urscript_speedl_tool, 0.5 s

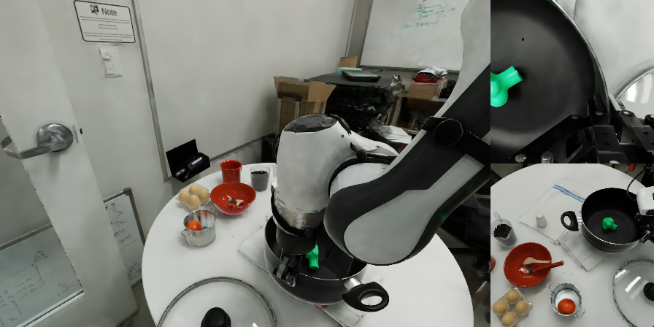R 99 437 331, 4 100 4, -60 6 -80, 5. Camera 533, 0 46 89, 100 -1 0

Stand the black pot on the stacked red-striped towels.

speedl(in_tool([0.000, 0.001, 0.026, 0.00, 0.00, 0.00]), a=5)
rq_move(255)
